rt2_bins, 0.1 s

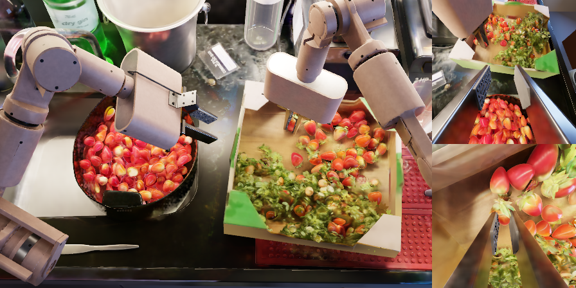R 559 -165 19, 0 0 -100, -51 -86 0, 13. L 486 16 145, -3 -70 -71, -100 3 1, 34. Camera 66 18 896, 46 -2 -89, -4 -100 0

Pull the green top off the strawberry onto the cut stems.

0 128 128 132 128 128 128 219 128 128 128 128 128 128 150
